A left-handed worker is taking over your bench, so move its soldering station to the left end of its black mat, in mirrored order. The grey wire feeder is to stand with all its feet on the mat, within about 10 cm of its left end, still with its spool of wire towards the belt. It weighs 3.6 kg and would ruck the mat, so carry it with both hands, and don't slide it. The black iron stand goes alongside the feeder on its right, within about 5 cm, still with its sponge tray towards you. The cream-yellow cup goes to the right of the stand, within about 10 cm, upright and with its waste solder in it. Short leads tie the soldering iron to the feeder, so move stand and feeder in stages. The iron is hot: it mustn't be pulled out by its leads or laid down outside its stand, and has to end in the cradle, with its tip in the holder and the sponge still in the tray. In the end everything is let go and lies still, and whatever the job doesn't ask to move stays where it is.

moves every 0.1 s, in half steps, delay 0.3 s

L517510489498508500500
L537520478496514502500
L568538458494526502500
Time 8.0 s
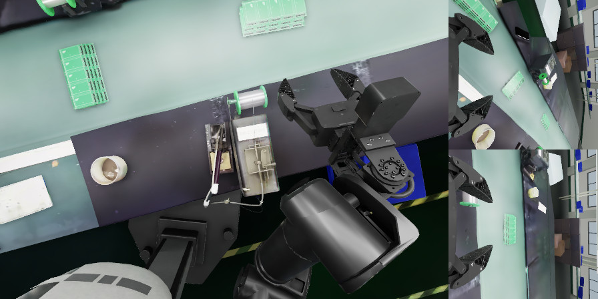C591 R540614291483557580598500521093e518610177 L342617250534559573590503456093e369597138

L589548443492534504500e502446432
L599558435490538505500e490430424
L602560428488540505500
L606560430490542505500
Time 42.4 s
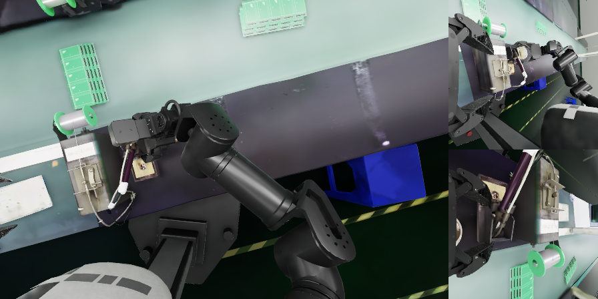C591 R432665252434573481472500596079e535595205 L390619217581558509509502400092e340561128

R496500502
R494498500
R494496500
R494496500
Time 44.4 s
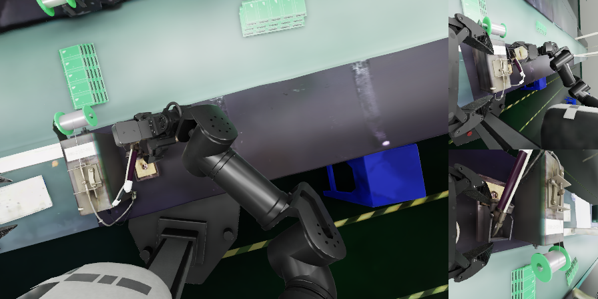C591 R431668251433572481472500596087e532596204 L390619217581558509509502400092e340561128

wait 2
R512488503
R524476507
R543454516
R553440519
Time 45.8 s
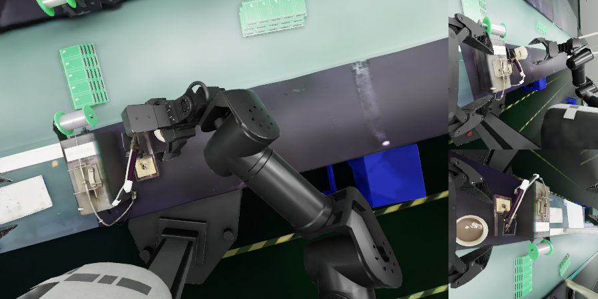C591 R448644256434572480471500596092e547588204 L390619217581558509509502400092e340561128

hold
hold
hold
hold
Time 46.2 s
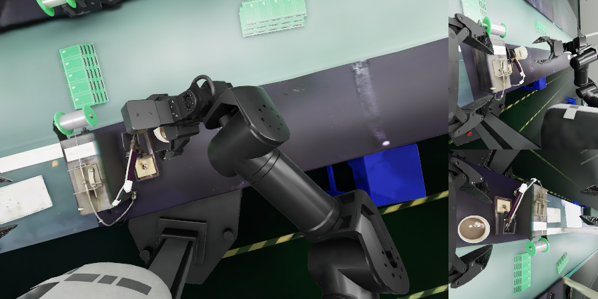C591 R450640257434572480471500596092e548587204 L390619217581558509509502400092e340561128

hold
hold
hold
hold
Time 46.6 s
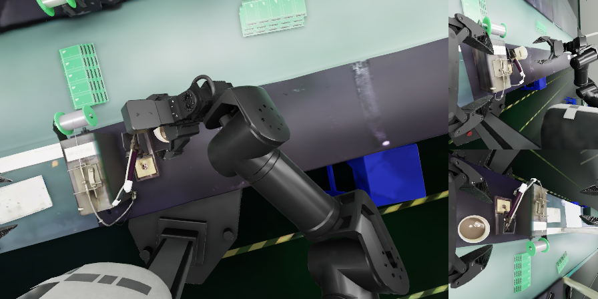C591 R450640257434572480472500596092e548587204 L390619217581558509509502400092e340561128

hold
hold
hold
hold
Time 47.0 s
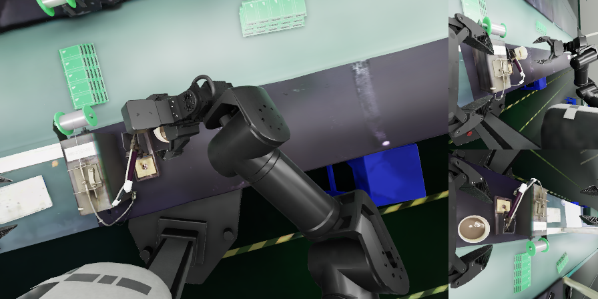C591 R450639257434572480472500596092e548587204 L390619217581558509509502400092e340561128

hold
hold
hold
hold
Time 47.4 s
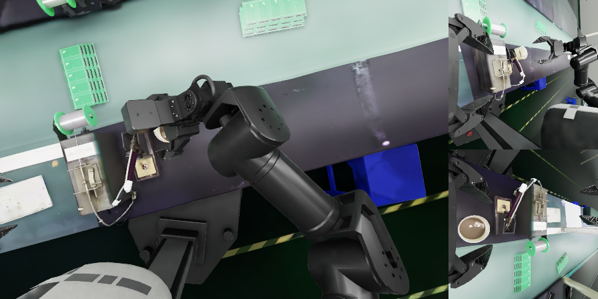C591 R450639257434572480472500596092e548587204 L390619217581558509509502400092e340561128

done
